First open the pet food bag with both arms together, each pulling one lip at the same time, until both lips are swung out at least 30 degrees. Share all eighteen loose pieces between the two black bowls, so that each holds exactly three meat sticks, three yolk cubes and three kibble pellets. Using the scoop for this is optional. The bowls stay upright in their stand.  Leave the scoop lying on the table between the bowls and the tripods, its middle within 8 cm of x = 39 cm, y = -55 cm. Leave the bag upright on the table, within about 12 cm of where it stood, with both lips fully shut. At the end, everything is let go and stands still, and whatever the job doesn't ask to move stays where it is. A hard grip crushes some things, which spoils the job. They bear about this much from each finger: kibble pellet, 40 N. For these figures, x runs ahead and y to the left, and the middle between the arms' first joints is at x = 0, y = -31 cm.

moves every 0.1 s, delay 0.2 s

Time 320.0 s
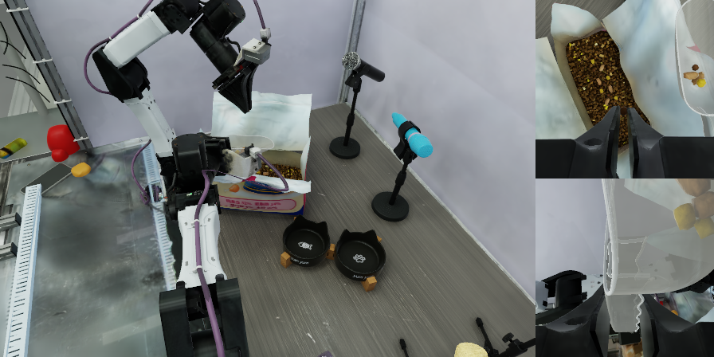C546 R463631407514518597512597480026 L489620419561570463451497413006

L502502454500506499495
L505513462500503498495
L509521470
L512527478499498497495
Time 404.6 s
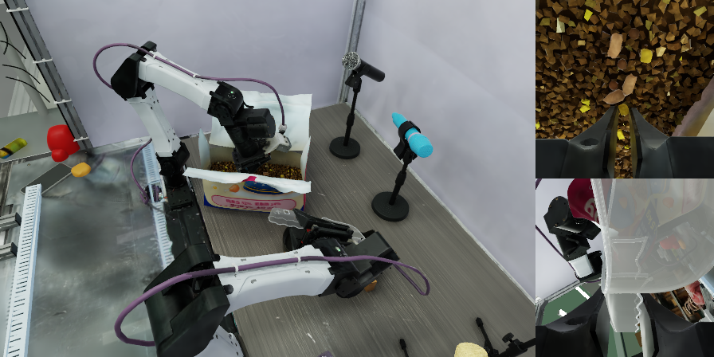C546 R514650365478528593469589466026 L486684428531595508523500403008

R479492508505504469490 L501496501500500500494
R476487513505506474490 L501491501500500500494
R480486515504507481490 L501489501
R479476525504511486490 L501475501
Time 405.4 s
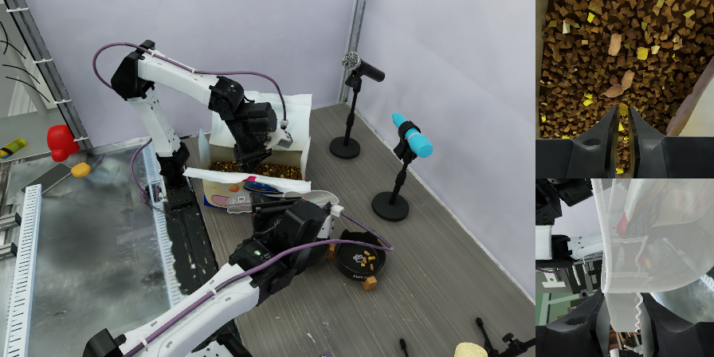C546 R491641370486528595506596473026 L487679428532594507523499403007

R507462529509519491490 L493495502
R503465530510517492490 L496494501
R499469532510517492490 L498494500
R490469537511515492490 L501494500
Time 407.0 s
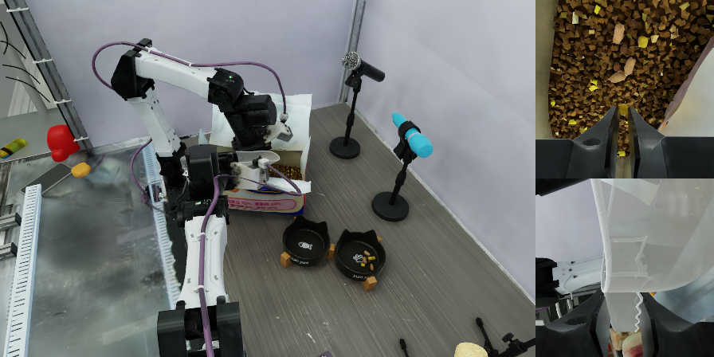C546 R465640401507531595513594469026 L486675428530595508523501403007

R501469513514507499490
R500470512513507500490
R500470512513507500490
R502469510513506500490
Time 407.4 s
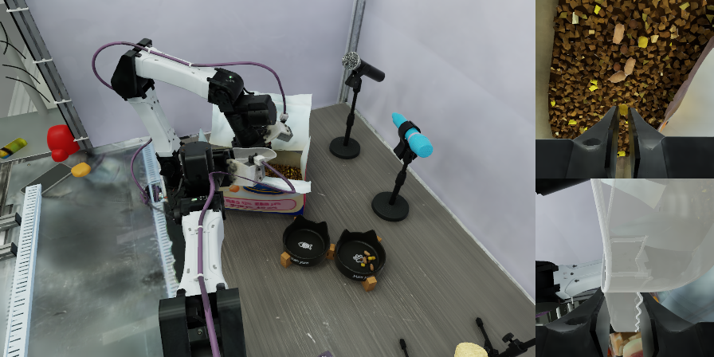C546 R463640404509529595514594470026 L486675428530595508523501403007

R504469508513506500490
R505469506512506500490
R505469505512505500490
R505470505512505500490
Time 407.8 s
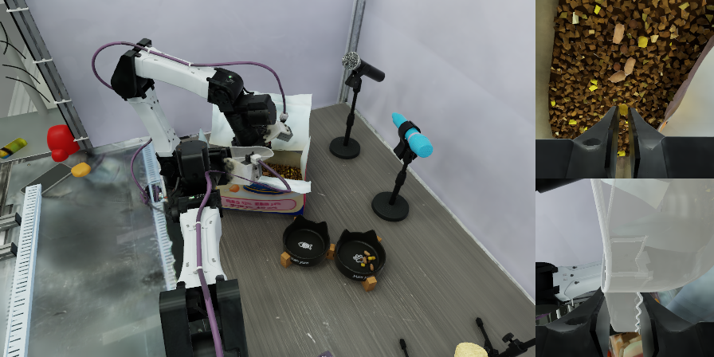C546 R462640405510528595514595471026 L486675428530595508523500403007

R505471505512505500490
R504473504511504500490
R503477503509503500490
R503483502506502500490
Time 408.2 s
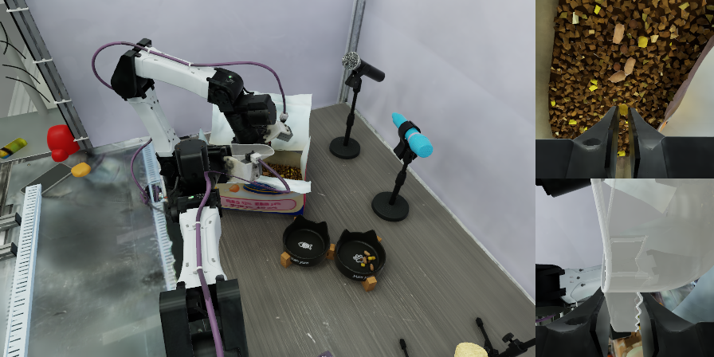C546 R463637406512525596513596474026 L486675428530595508523500403007

R502490501504501500490
R500495499
hold
R499502498
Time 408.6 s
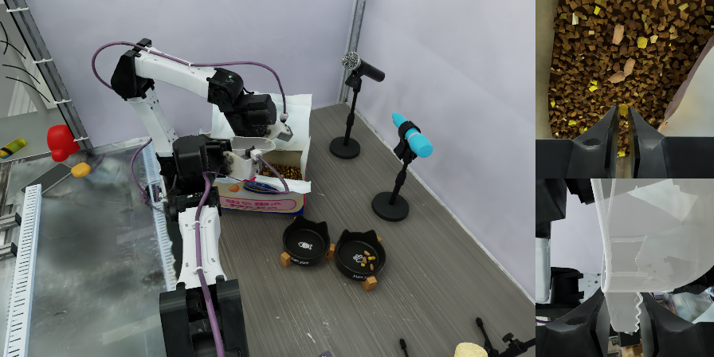C546 R464632407515518597512597480026 L486675428531595508523500403007

R499503498
R499503498
R499503499
R499504499
R499505499
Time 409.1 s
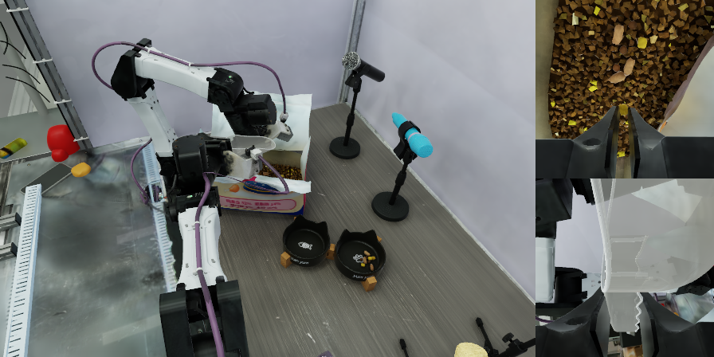C546 R464631407515517597512598481026 L486675428531595508523500403007

R499505499
R499505499
R499505499 L501481499499506496494
R499505500 L502462498498512491494
R499505500 L503445498497518488494
R500505500 L499440498497521488494
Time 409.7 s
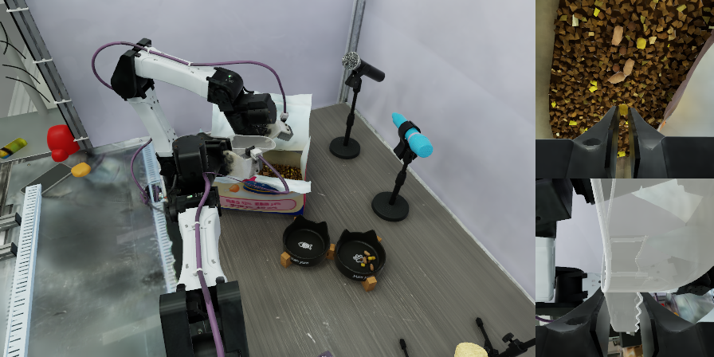C546 R464631407515517597512598481026 L487673428533594507521499402007

R500505500 L495444498498523490494
R500504500 L493450497499525493494
R500504500 L493452496499526493494
R500504500 L494451495499526493494
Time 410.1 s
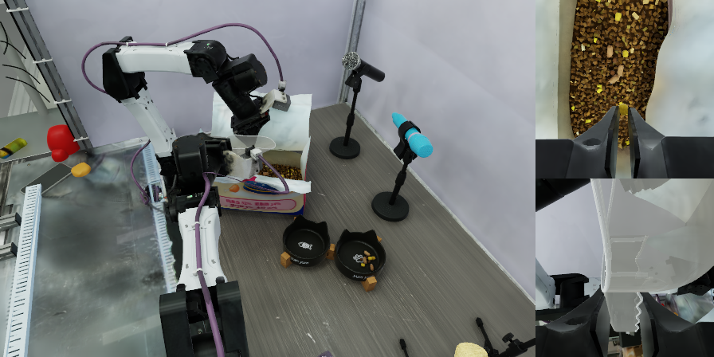C546 R464631407515517597512597481026 L491652428551586497504494400007

R500503500 L494454491499526492494
R500503500 L494458487499527492494
R500502500 L495467481498527493494
R500502500 L496472477498527494494
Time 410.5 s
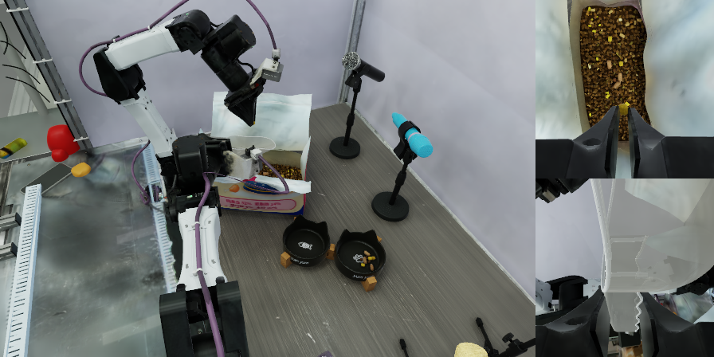C546 R464632406515517597512597481026 L491633428562577484481494402007

R500502500 L496479467499524497494
R500502500 L495482458499521499494
L495486452500518500494
L494495449500516501494
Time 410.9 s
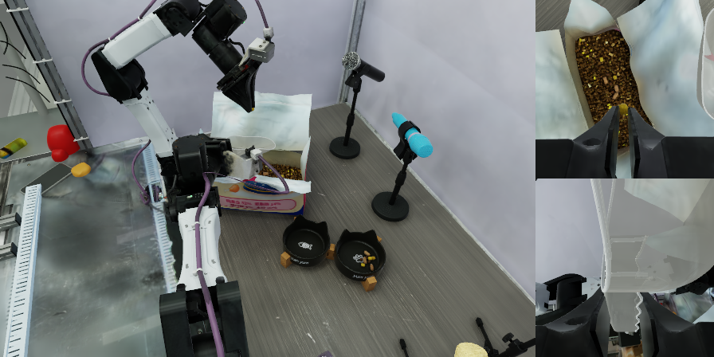C546 R464632406515518597512597480026 L491621423565570470461497408007

L495501452501512502494
L496506453501509502494
L500505467500504502494
L503515474499501501494
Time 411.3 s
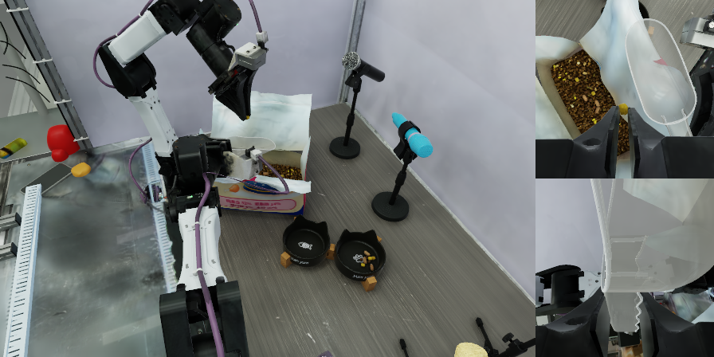C546 R464632406515518597512597480026 L488617408559569457442499419007

L505521480498499500494
L505528479498500499494
L503526479
L505515484497500498494
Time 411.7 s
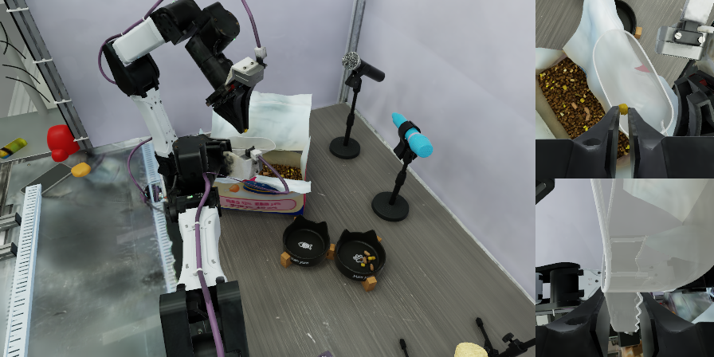C546 R464632406515518597512597480026 L487621401556570456438499421007

L506507488497499498494
L506505491497499499494
L504507492
L502508493
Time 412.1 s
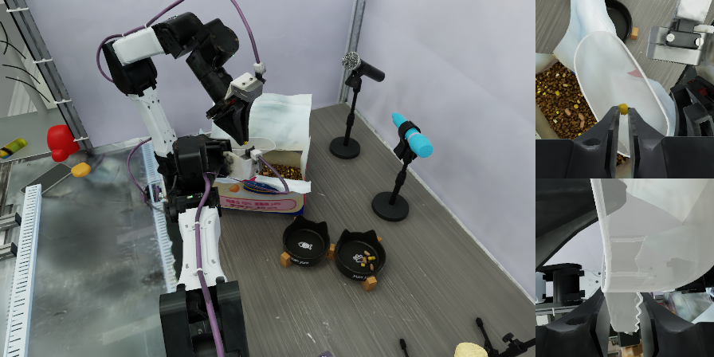C546 R464632406515518597512597480026 L488626398556569455437500422007

L501508494499499501514
L501507494498499501510
L500496494499499502509
L500484494
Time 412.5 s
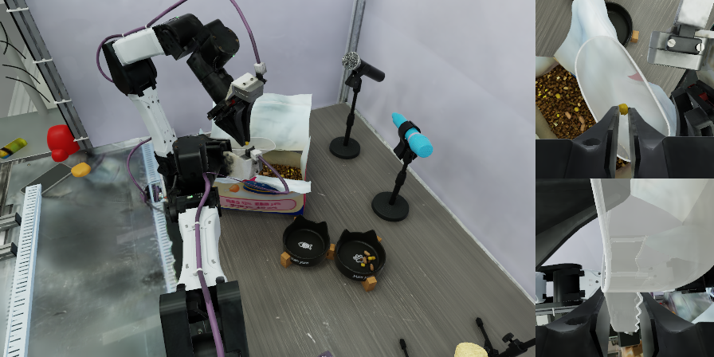C546 R464632406515518597512597480026 L488626398557569454437500422012

L501484494
L500491496
L496505499501499504500
L496509499502500505500
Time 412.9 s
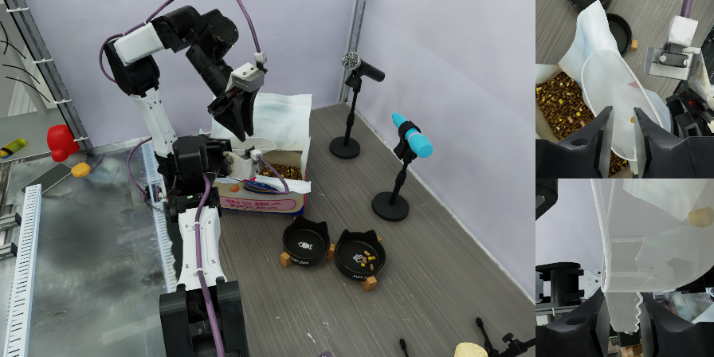C546 R464632406515518597512597480026 L489620396559566453437500422017

L497508498501500504500
L498507498501500503500
L499505498
L500503498
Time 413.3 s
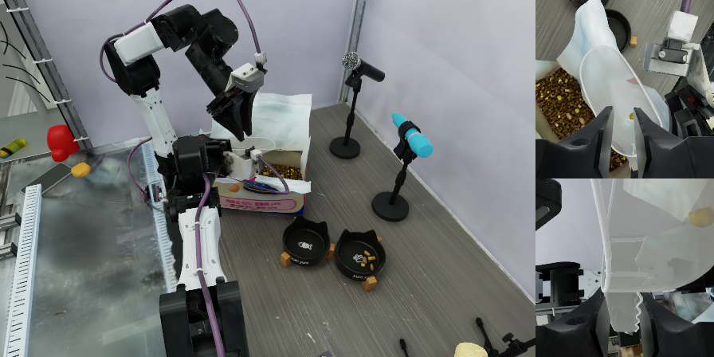C546 R464632406515518597512597480026 L489621397557568454438499422017

L501503499
L501503500
L500502500
hold
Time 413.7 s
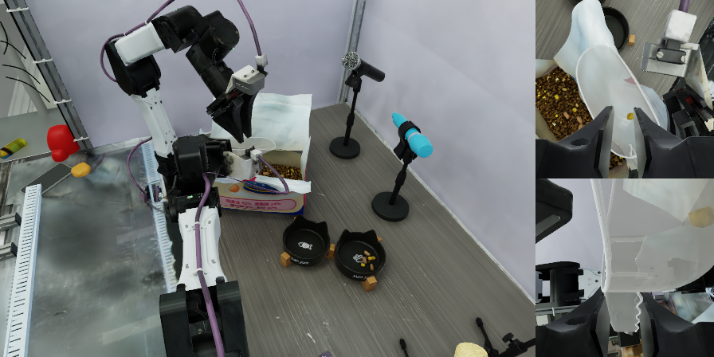C546 R464632406515518597512597480026 L488622396556569454438498422017

hold
hold
hold
hold
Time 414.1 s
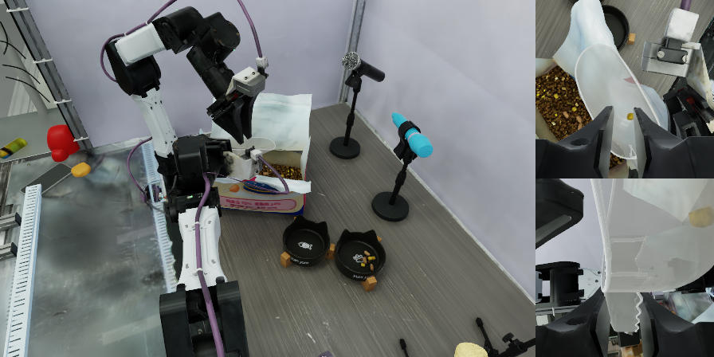C546 R464632406515518597512597480026 L488622396556569454438498422017

hold
L504493514500497500500
L507488528500494500500
L508486534500493501500
L508488540500493500500
L504495540501496502500
L503502541501497503500
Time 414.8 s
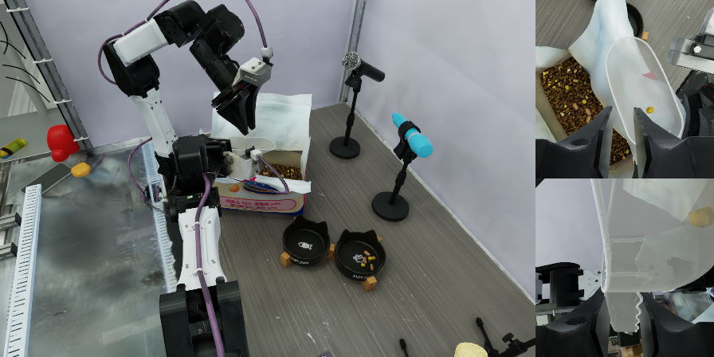C546 R464632406515518597512597480026 L491620404560569459445498416017

L502509540501497502500
L501515536500497502500
L499520530500498501500
L503525524500494501500
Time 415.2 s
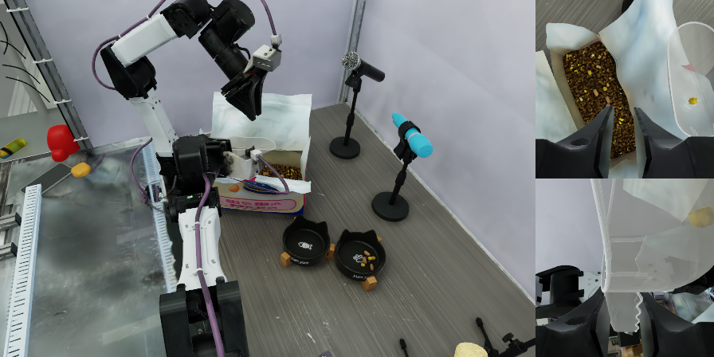C546 R464632406515518597512597480026 L494622418561572467455497411017

L507529518500490500500
L508523511500491499500
L511525511500488498500
L513526512500485497500
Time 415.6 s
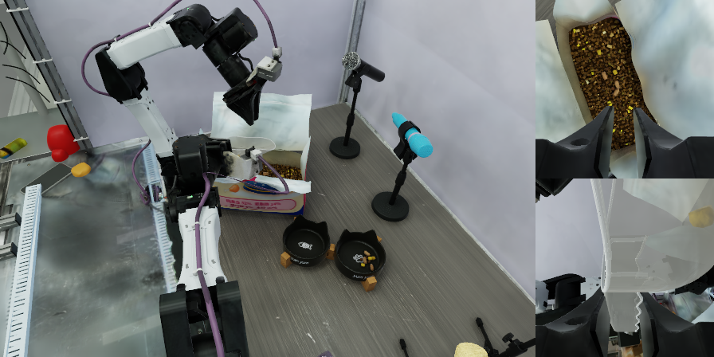C546 R464632406515518597512597480026 L492633425558576472461496408017

L512531512500483498500
L512534511501482498500
L514533510501482498500
L514534508501482498500
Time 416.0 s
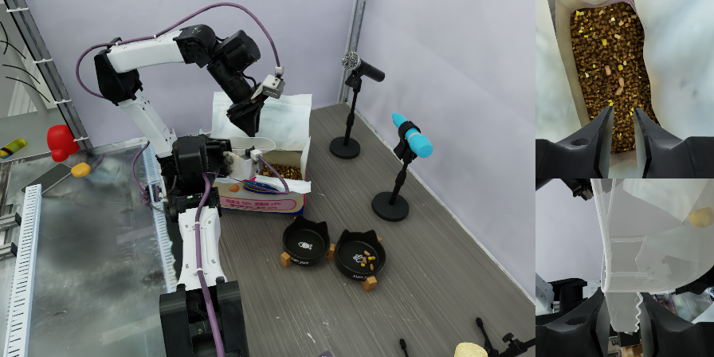C546 R464632406515518597512597480026 L493645428558579480473496404017

L513534507500482497500
L513534507500482497500
L513531507500483497500
L513518506500487496500
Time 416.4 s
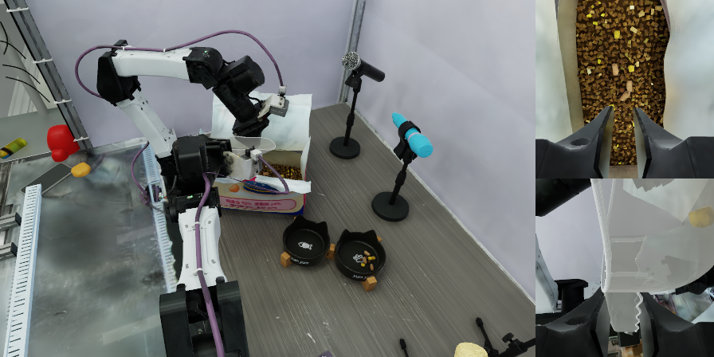C546 R464632406515518597512597480026 L493659430557582492488498401017

L512514504500490495500
L511514503500493495500
L508517502500494497500
L507514502500495497500
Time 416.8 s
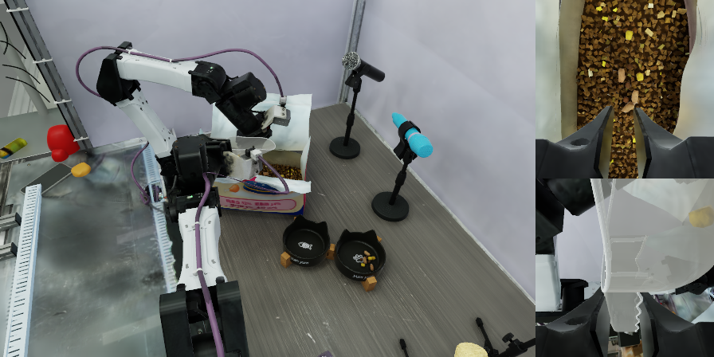C546 R464632406515518597512597480026 L495667432558582499499499400017

L508508501500496497500
L507507501500497497500
L506506501500497497500
L505508502500497498500
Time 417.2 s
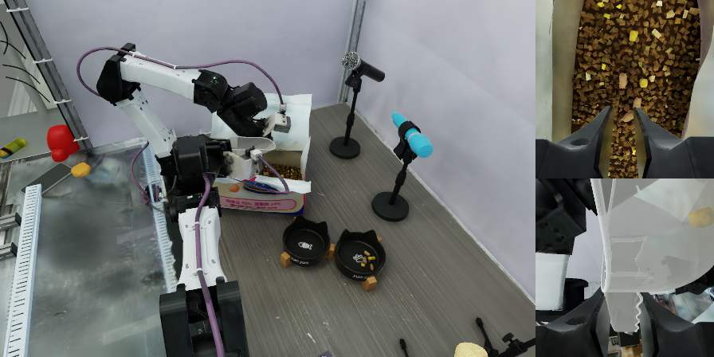C546 R464632406515518597512597480026 L495673432558581501503499400017

L505508502500497498500
L505506501
L505504501
L505501501
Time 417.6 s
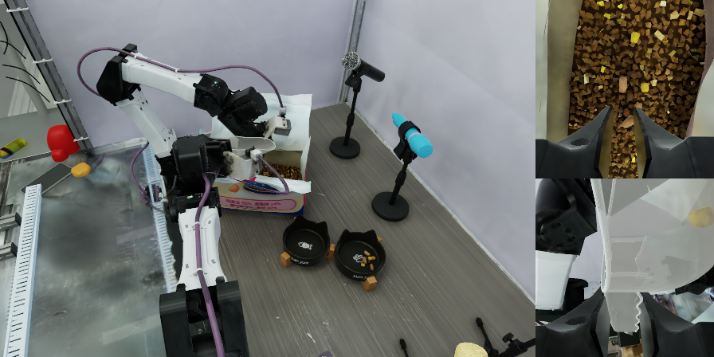C546 R464632406515518597512597480026 L495676432558581502504499400017

L504499501
L504499501
L503500501
L503500501
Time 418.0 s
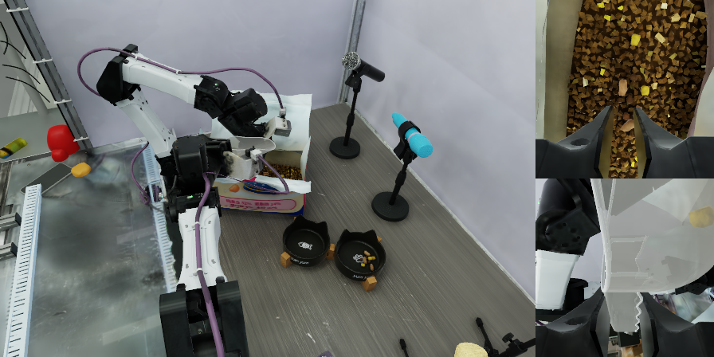C546 R464632406515518597512597480026 L496676432559581502505499400017

L502500501
hold
hold
hold
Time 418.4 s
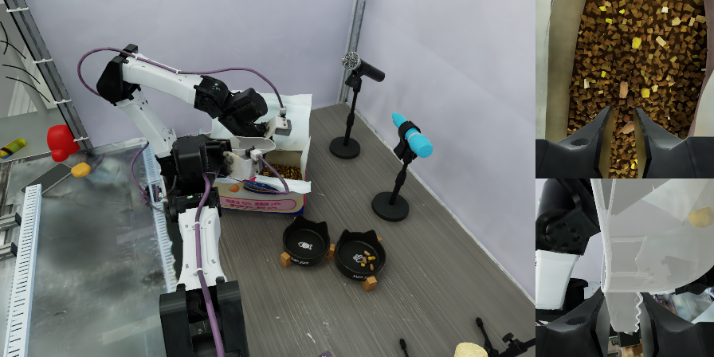C546 R464632406515518597512597480026 L497676432560580503506499400017

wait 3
L505506500
L508511501
L511514501
L511512501
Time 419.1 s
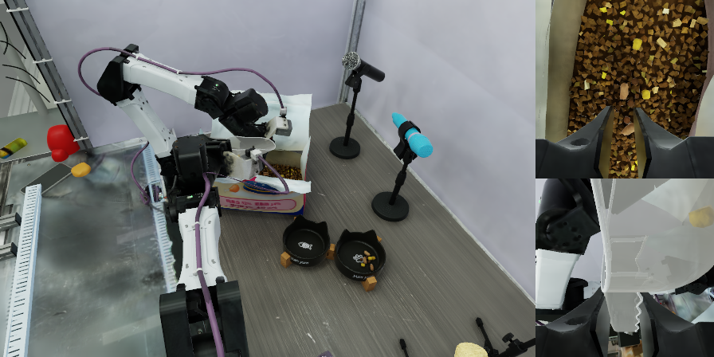C546 R464632406515518597512597480026 L497677432560580503506499400017

L511507501
L508506501
L505507502
L503506502
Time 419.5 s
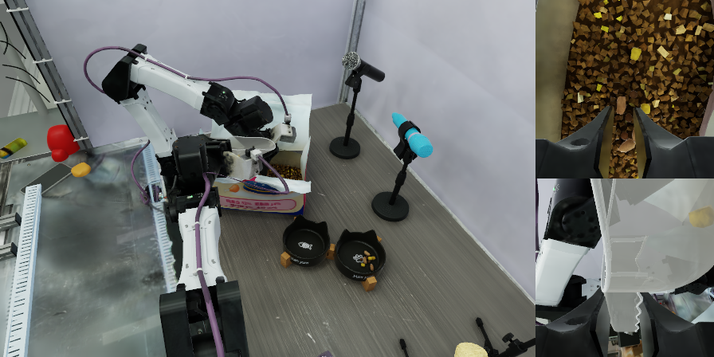C546 R464632406515518597512597480026 L499681432559581503506500400017

L503504502
L503503502
L502502502
L501502502
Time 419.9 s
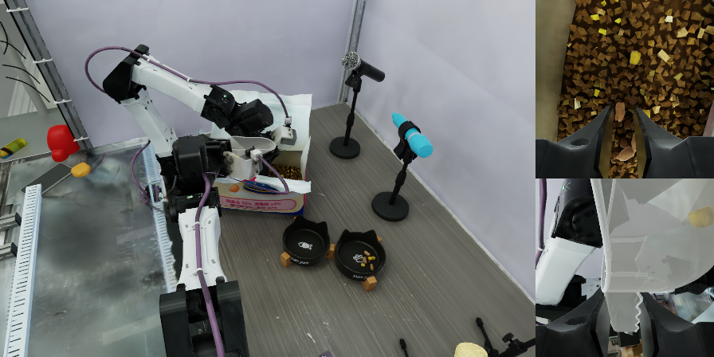C546 R464632406515518597512597480026 L500683432560580503506499400017

L501502503
L501502503
L501502503
L500502503
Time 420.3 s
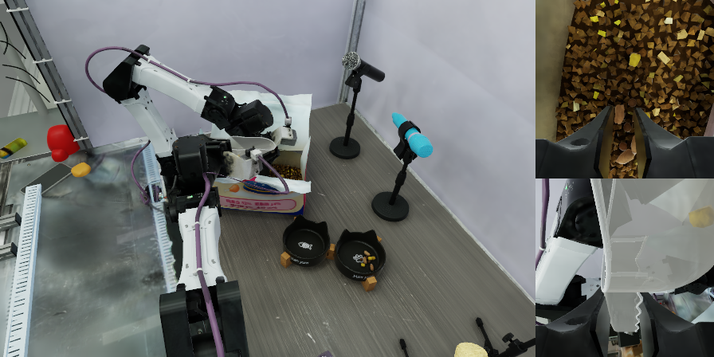C546 R464632406515518597512597480026 L500684431560580503506499400017

L500502503
L500502503
L499502503
L499502502
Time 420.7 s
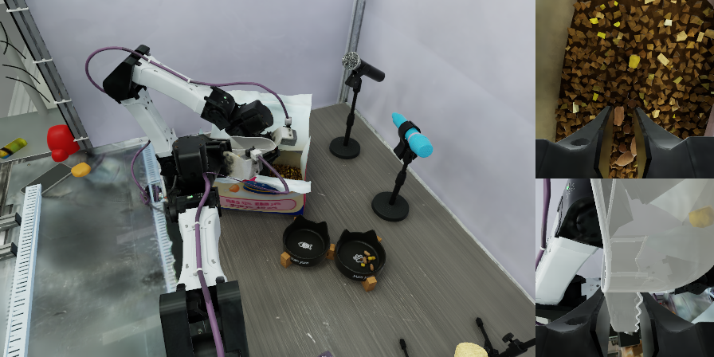C546 R464632406515518597512597480026 L501684431561580503506499400017

L498503501
L498502500
L498502500
L498502500
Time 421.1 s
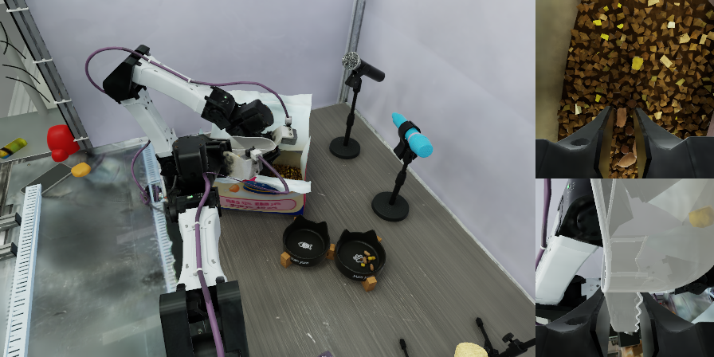C546 R464632406515518597512597480026 L501684432561579503507499400017

L498502500
L498502500
L498502500
L498502501
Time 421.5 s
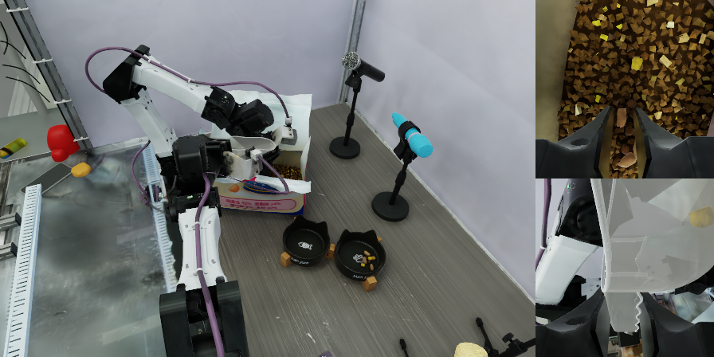C546 R464632406515518597512597480026 L501684432561579503506499400017

L498502501
L498502501501500502490
L498502500501500502490
L498502501501500501486
L498502501501500502493
L498495501501500501494
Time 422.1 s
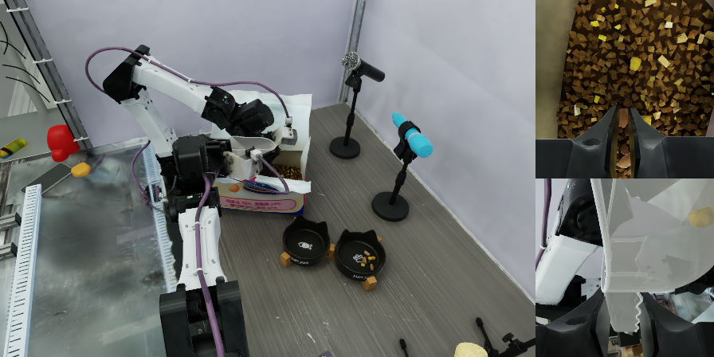C546 R464632406515518597512597480026 L501684432561579502505498400007

L498489501501499501494
L498475501
L499461501
L503462501
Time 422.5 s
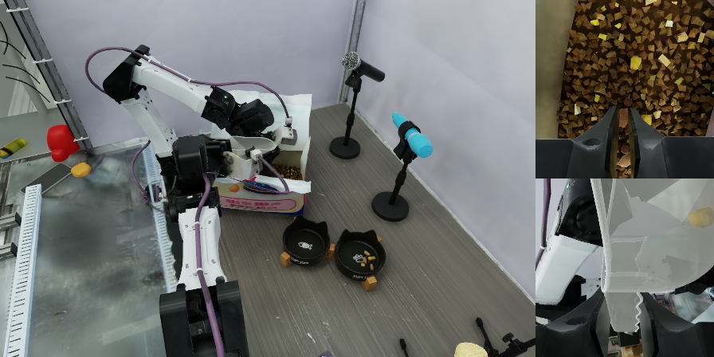C546 R464632406515518597512597480026 L500684432559580502505499400007

L507467500500499496494
L505480500500499496494
L505484499500500496494
L509482499499500494494
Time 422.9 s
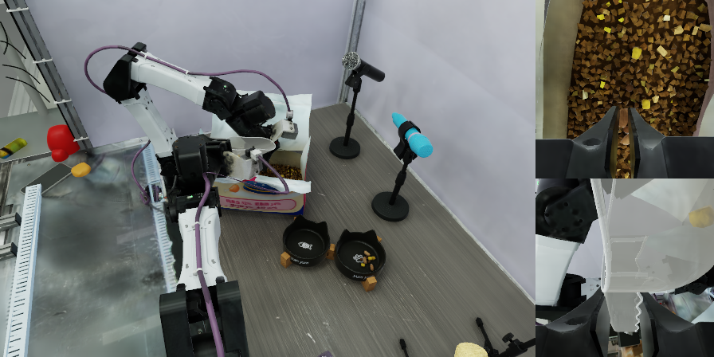C546 R464632406515518597512597480026 L499678432556583503505500400007

L511481498499499493494
L511482498499499493494
L509486499499499494494
L505492500499499496494
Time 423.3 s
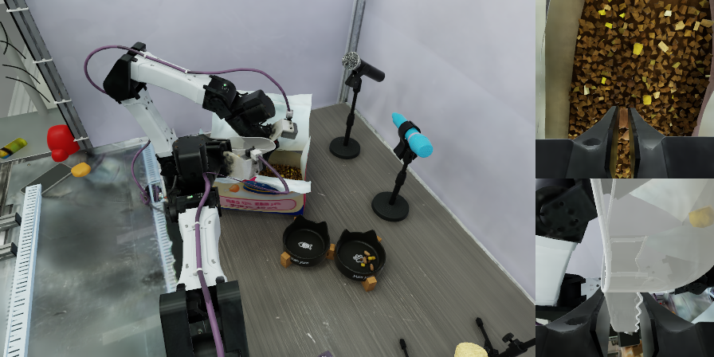C546 R464632406515518597512597480026 L499677432556583503505500400007

L503495500499500497494
L503496499499500497494
L503497499
L502499499
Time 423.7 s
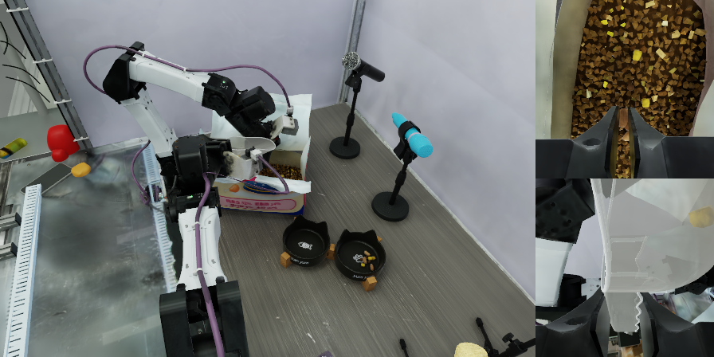C546 R464632406515518597512597480026 L500675432558581503506500400007

hold
hold
hold
L499502499
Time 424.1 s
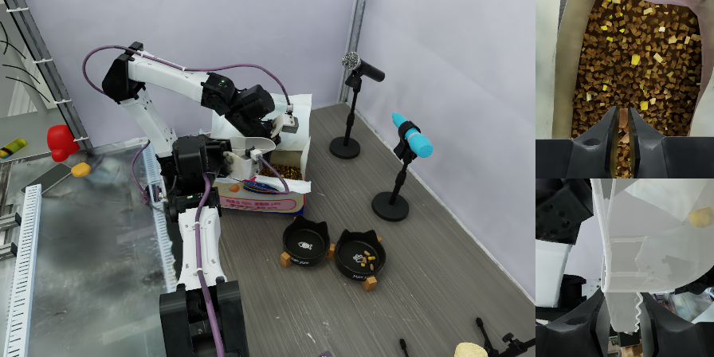C546 R464632406515518597512597480026 L501674432560580503506499400007

L499502499
L499502500
L499502500
L499502500
L499502500
L496480497500506499494
L494459495499512498494
L491438492499518497494
L489426490498522496494
L484430491499524498494
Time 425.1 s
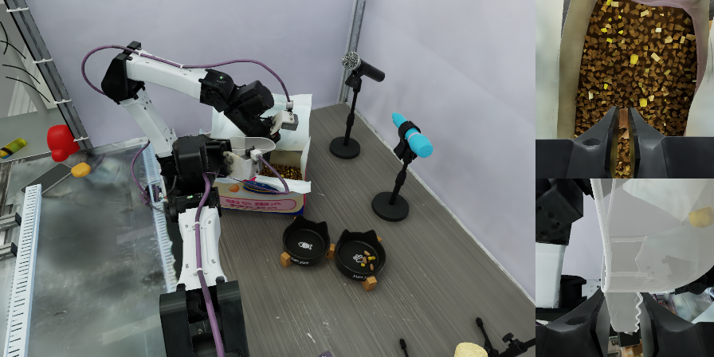C546 R464632406515518597512597480026 L501668432562579501502499400007

L479438490500525501494
L477444487500526503494
L477446483500527503494
L477454476500528504494
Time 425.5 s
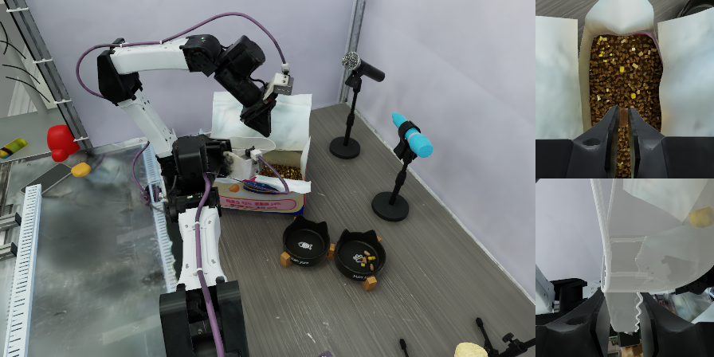C546 R464632406515518597512597480026 L501642430569571487483498401007

L476460470500528504494
L475473462500524504494
L476484455500520505494
L477492454500516505494
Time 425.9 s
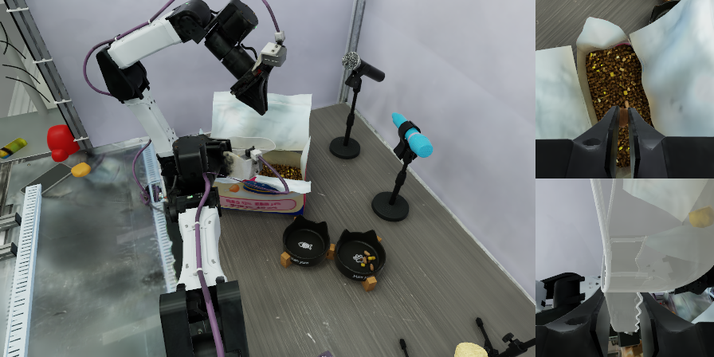C546 R464632406515518597512597480026 L498623425568568472462500407007

L481497455500512505494
L485500457500508503494
L487503458500506503494
L491514466499503502494
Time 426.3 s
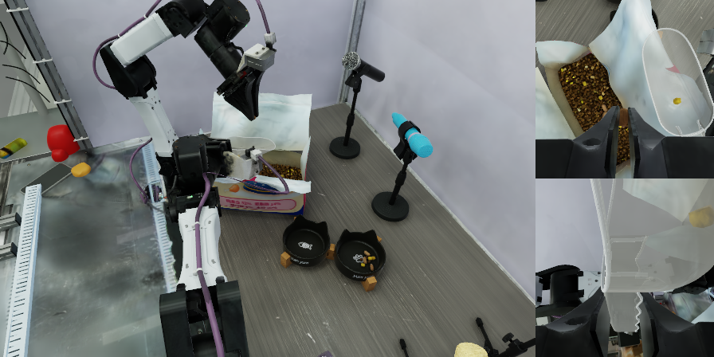C546 R464632406515518597512597480026 L492618410560568458444499417007

L497521476499500501494
L501526483499499500494
L501522486
L503509488497499497494
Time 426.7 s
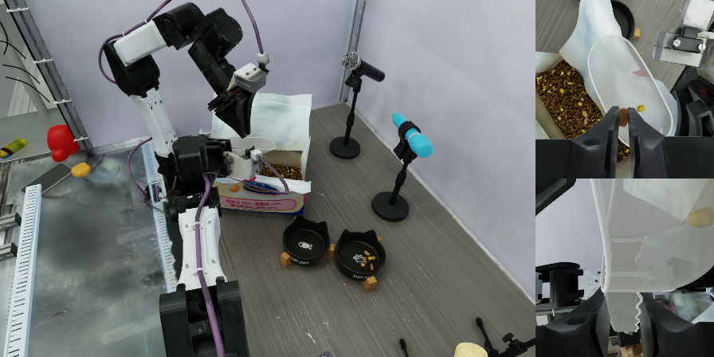C546 R464632406515518597512597480026 L488624399555571456438499422007

L503503492497499497494
L504500494497499498494
L502501496
L501502497
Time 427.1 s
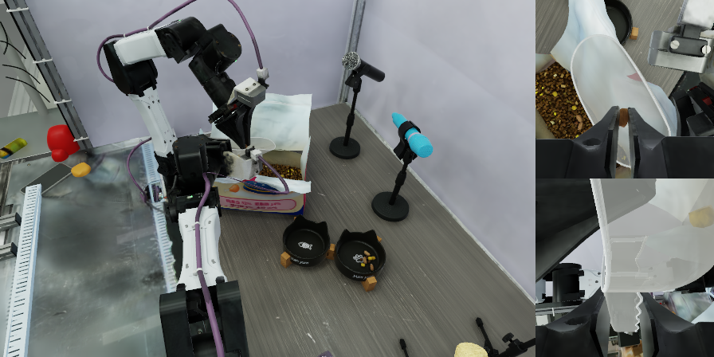C546 R464632406515518597512597480026 L488628397556570455438500422007

L500502497498499500514
L499502497499499500509
L499491497499499501508
L499479498
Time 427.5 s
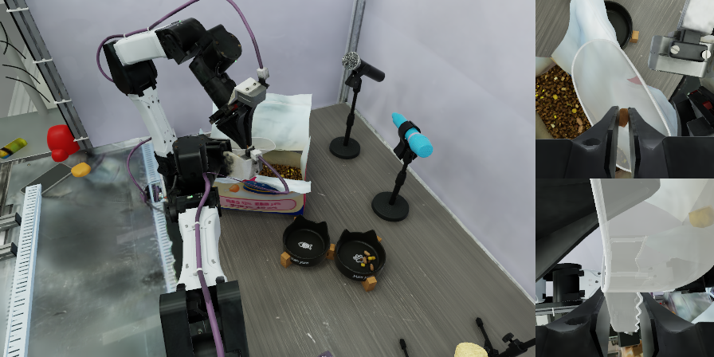C546 R464632406515518597512597480026 L489628397557569455438500422012

L500479498
L499488500
L496502502502500503500
L496506502502500504500
